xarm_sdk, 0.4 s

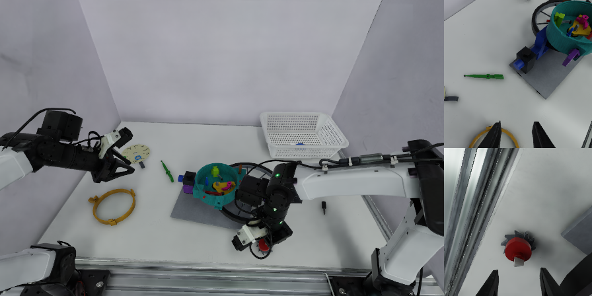R 119 -126 69, -1 -1 -100, 89 46 -1, 41. L 248 281 212, 44 -60 -67, -81 -58 -1, 25. Camera -174 11 666, 75 0 -66, 2 -100 2
right.set_servo_cartesian([119.4, -126.1, 68.6, -179.3, 0.1, 117.6])
right.set_gripper_position(369)
left.set_servo_cartesian([247.7, 280.8, 212.2, -179.4, -48.0, -54.9])
left.set_gripper_position(223)

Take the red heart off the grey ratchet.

right.set_servo_cartesian([120.4, -128.9, 47.0, -179.1, 0.2, 116.1])
right.set_gripper_position(374)
left.set_gripper_position(215)
